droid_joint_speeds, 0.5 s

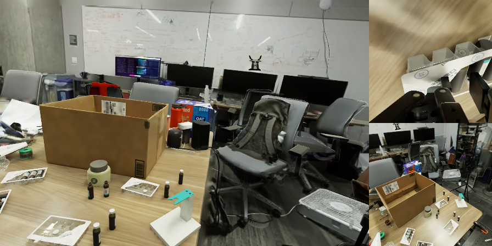R joints 119 62 -46 -141 22 176 118, 348 320 30, 59 -24 -77, 70 63 34, 22. Camera 27 -302 449, 95 17 -27, 20 -97 9

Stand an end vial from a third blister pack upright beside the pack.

[-0.03, 0.02, 0.03, 0.02, 0.00, 0.02, 0.01, 0.73]
